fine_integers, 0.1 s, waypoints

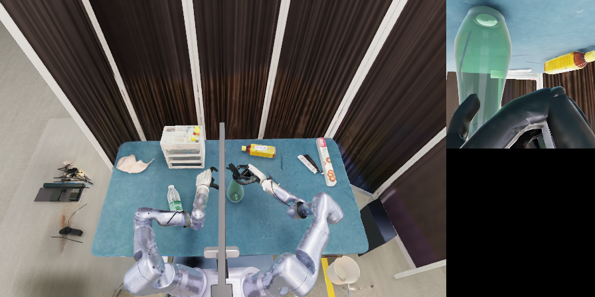R 452 -50 244, -22 96 16, 98 22 1, 28, tips -18 92 116, -35 117 140, -30 78 86, -50 76 81, -58 75 62. L 487 32 151, 31 -81 -50, 93 36 0, 91, tips 14 71 136, 21 148 143, 26 79 86, 39 79 72, 57 73 66. Camera -123 -21 1310, 57 3 -82, 3 -100 -1
45224,-5038,24380,-9345,-11828,-11110,2768,-1825,9184,11577,-3469,11699,14045,-3034,7789,8555,-5013,7637,8085,-5792,7468,6166,48673,3183,15059,12300,17957,-7095,9050,1388,7138,13597,2125,14799,14295,2612,7934,8559,3925,7887,7200,5694,7305,6607

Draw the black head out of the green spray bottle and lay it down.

47837,-4978,25147,-10859,-10737,-12921,0,-1827,9182,11582,-3470,11701,14047,-3033,7789,8554,-5013,7637,8086,-5792,7468,6166,49549,945,15117,12275,17947,-7125,8752,1391,7111,13616,2117,14827,14291,2611,7935,8559,3925,7887,7200,5694,7305,6607
